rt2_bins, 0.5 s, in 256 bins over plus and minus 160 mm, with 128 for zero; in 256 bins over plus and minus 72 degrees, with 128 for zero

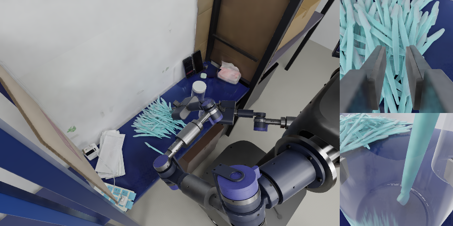R 434 -24 60, 83 48 -27, 50 -87 0, 84. L 562 144 108, 64 10 -76, 16 -99 1, 17. Camera 85 635 1160, 38 -38 -84, -70 -71 0

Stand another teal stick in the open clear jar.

0 128 128 128 128 128 128 28 135 128 111 128 127 131 210
